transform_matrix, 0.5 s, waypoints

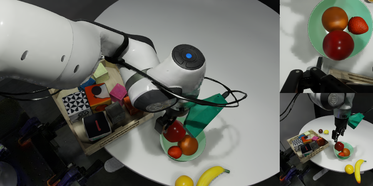R 531 -235 165, 2 -1 -100, -100 -6 -2, 86. Camera 219 -434 986, 32 37 -87, 75 -66 0
matrix: 0.055 -0.998 0.018 0.531 -0.998 -0.055 -0.006 -0.235 0.007 -0.017 -1.000 0.165; gripper: 0.086

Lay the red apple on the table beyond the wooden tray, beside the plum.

matrix: 0.092 -0.996 0.006 0.540 -0.995 -0.093 -0.026 -0.240 0.026 -0.004 -1.000 0.147
